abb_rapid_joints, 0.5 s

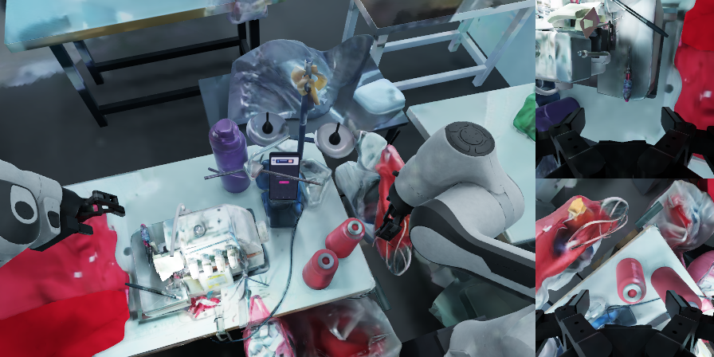R joints 11 -37 19 -159 17 129 101, 312 -169 263, 8 8 -99, -77 64 -1, 85. L joints -63 -26 79 -132 4 123 142, 473 438 252, 3 -39 -92, -8 92 -39, 85. Camera 53 176 1048, 47 -13 -87, -27 -96 0
T_ROB_R: MoveAbsJ [10.6,-37.2,18.8,-159.4,17.1,128.5,101.4], vmax, fine, tool0;
T_ROB_R: g_MoveTo 85.0;
T_ROB_L: MoveAbsJ [-63.3,-26.3,79.3,-132.4,3.7,123.2,141.7], vmax, fine, tool0;
T_ROB_L: g_MoveTo 84.8;

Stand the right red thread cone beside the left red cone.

T_ROB_R: MoveAbsJ [10.7,-36.8,18.8,-159.3,16.8,128.8,101.6], vmax, fine, tool0;
T_ROB_L: g_MoveTo 85.0;
